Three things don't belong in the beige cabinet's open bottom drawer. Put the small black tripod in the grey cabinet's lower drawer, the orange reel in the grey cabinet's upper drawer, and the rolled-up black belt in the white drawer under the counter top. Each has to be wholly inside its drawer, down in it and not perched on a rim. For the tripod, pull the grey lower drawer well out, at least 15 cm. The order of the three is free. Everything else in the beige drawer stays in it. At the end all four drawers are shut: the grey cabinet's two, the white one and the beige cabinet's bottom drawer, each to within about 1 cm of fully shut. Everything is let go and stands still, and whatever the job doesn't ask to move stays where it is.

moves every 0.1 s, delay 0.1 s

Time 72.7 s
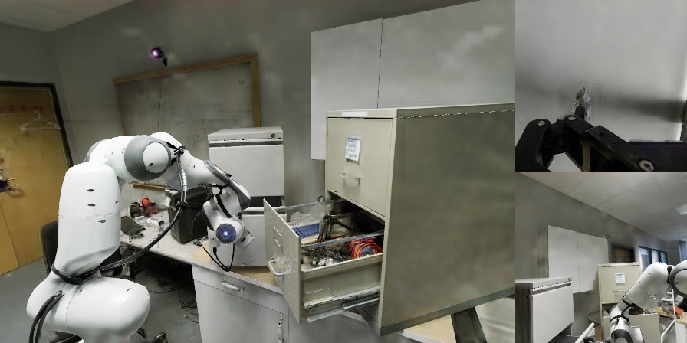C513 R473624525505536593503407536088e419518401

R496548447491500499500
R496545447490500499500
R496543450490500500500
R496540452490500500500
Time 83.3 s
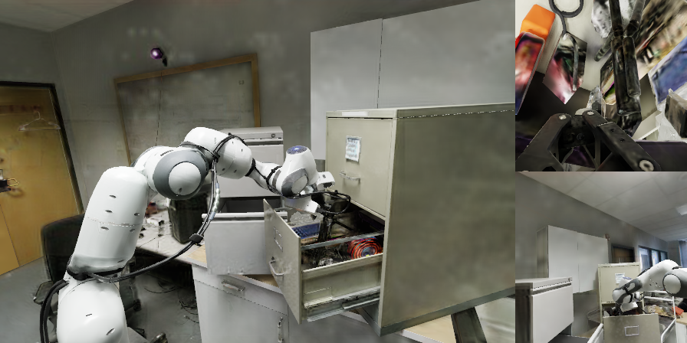C513 R560606486534589531432500573065e446526395

R514512514502499498500
R513511514502499498500
R513510513502499498500
R513511513502499498500
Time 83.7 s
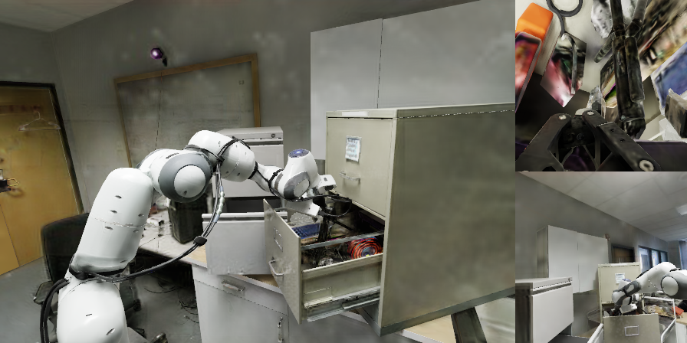C513 R562609487533589531432500573065e448528397

R513511513502499498500
R513511513502499498500
R511508512503499498500
R510506511503499498500
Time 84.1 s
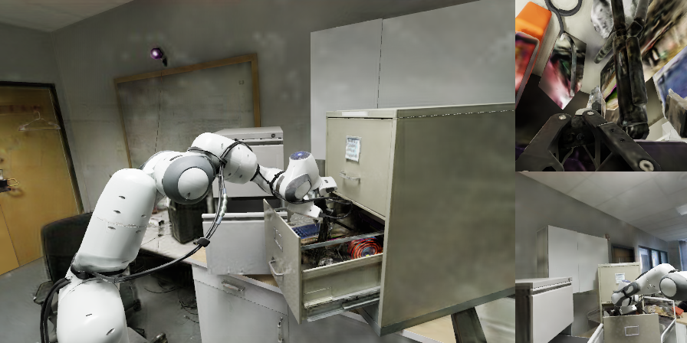C513 R563612488533589531432500573065e449529398

R509504510502499498500
R509503510502499498500
R508503510502499498500
R507504508
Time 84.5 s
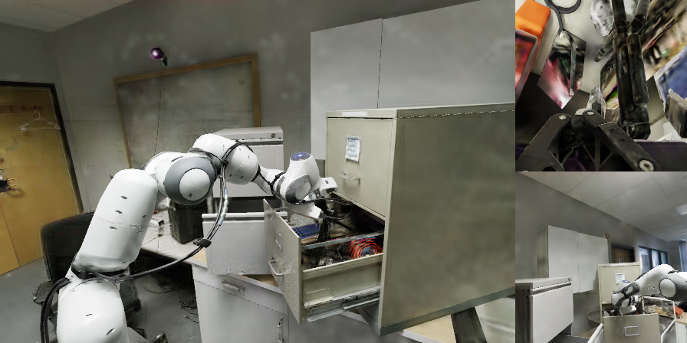C513 R564612489534589532431500573065e450530398

R505503506
R503502504
R501499502
R499498501
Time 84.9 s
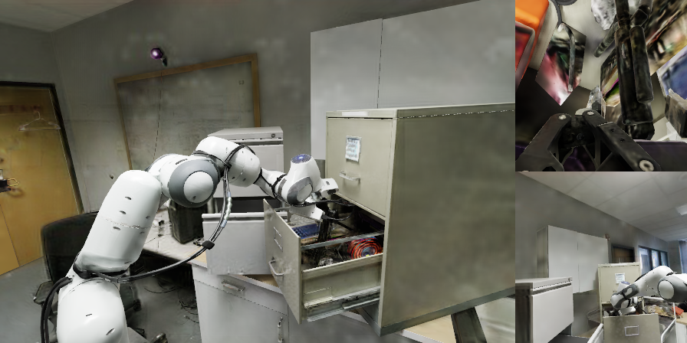C513 R566613490535588533431501572065e451532399

R498498500
R498499499
R498500499
R498500499
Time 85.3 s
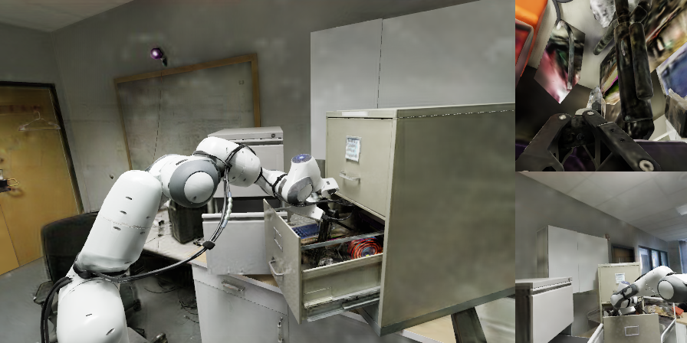C513 R566613491535588533431500572065e451532399

R498500499
R498500499
R498500499
R498500499
R498500499
R498500499
R498500499
R498500499
R498500499
R498500499
R498500499
R498500499500500500460
R498500498500500500460
R498500498500500500460
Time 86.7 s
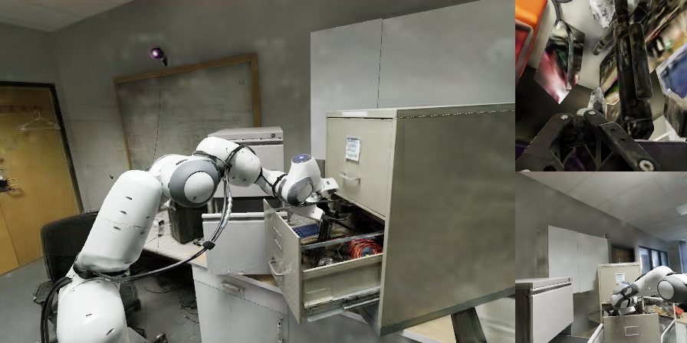C513 R566613491535588533431500572057e451532399

R498499499500500500460
R499499499500500500460
R500499499500500500469
R500500500500500500476
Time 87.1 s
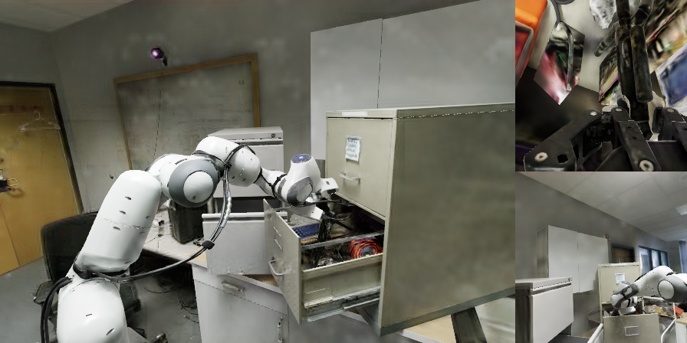C513 R565613491535588533431500572024e451531399

R500500500500500500476
R500500500500500500476
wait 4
R500490500
R500481500
R499467500
R500455500
R491444498
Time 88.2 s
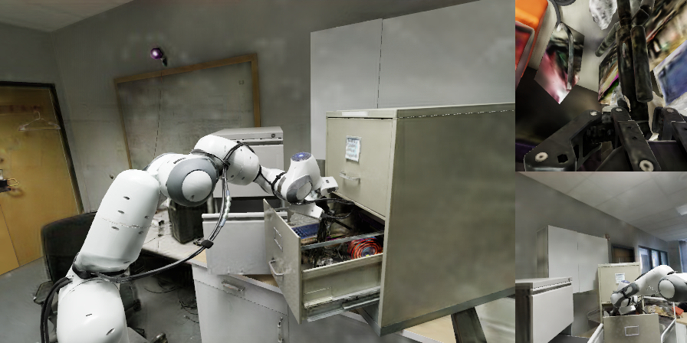C513 R564610490534588533431500572024e450530398

R483438496
R467438492
R454440488
R446442483
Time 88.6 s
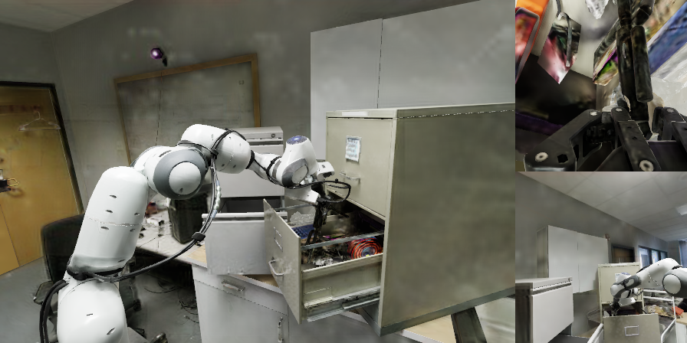C513 R559595490534588534430500571024e444524395

R443441480
R458433481
R473426484499503498490
R490420488499503498490
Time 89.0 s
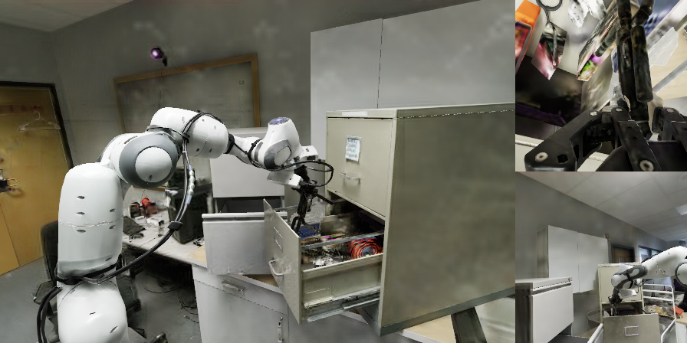C513 R543578487532588535429498570024e432516387

R501417492499503497490
R509417497499503497490
R514418500499503497490
R516431501498504497490
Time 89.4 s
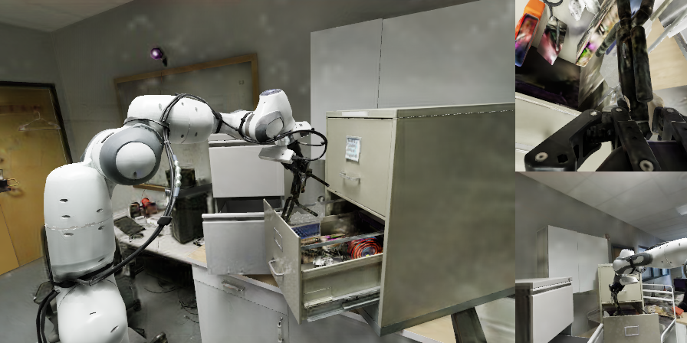C513 R538556484531588536428497570024e427513383

R518443502498504497490
R521464504498504497490
R522480505499504497490
R522490505499505497490
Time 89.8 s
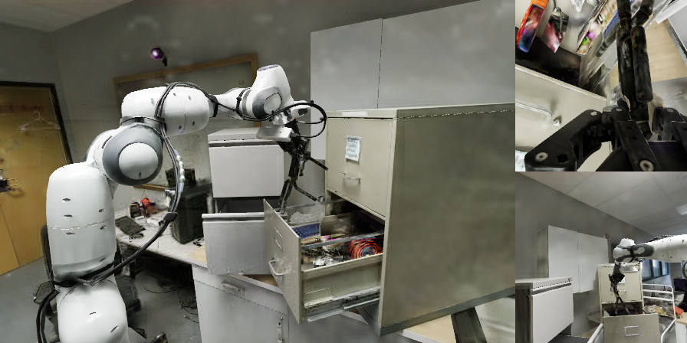C513 R536541484531588536428497569024e428514384

R521493504498505497490
R519492502498504497490
R518490501499504496490
R516488502500503496490
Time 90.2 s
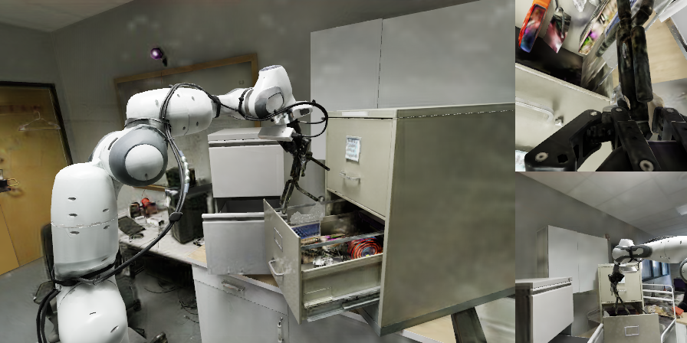C513 R538542484531589534429498570024e430515385

R512486502501503497490
R507485502501501497490
R503488501
R500493500
